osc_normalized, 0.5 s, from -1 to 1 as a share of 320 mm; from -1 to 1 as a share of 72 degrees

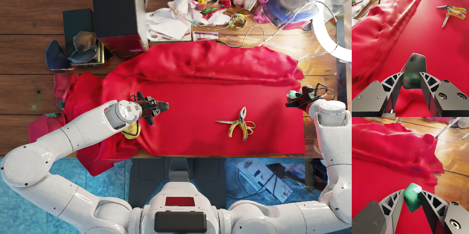R 436 -521 69, 43 12 -89, 26 -96 0, 30. L 382 106 101, 19 -45 -87, -92 -39 0, 37. Camera 302 5 1123, 3 1 -100, 1 -100 -1

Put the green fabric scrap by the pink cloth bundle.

[0.000, 0.000, 0.000, 0.000, 0.000, 0.000, 1.00, 0.146, 0.240, 0.041, 0.057, -0.043, 0.122, 0.30]
